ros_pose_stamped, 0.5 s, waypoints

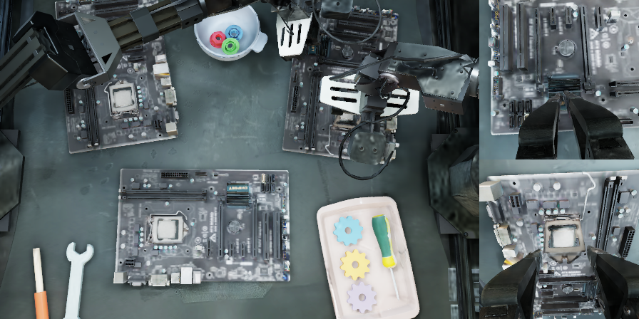R 119 -222 73, 0 -1 -100, 14 99 -1, 47. L 271 -168 30, -6 -59 -81, -99 12 -1, 0. Camera -122 2 865, 19 -3 -98, 0 -100 3
right_pose: {position: {x: 0.1189, y: -0.2216, z: 0.0727}, orientation: {x: -0.068, y: -0.998, z: 0.007, w: 0.001}}
right_gripper: {position: 0.0470}
left_pose: {position: {x: 0.2712, y: -0.1678, z: 0.0300}, orientation: {x: 0.631, y: -0.711, z: 0.209, w: 0.230}}
left_gripper: {position: 0.0000}

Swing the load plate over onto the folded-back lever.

right_pose: {position: {x: 0.0654, y: -0.2148, z: 0.0559}, orientation: {x: -0.059, y: -0.998, z: 0.011, w: 0.007}}
right_gripper: {position: 0.0404}
left_pose: {position: {x: 0.2692, y: -0.1642, z: 0.0190}, orientation: {x: 0.633, y: -0.715, z: 0.197, w: 0.223}}
